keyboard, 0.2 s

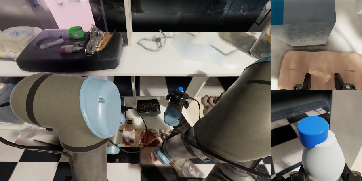R 290 688 459, 43 53 73, 86 0 -51, 57. L -95 840 342, 0 94 34, 100 0 -1, 42. Camera 868, 0 80 60, 100 0 0

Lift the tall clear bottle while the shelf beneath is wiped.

R> d4 r18 s9 x40 L> x41
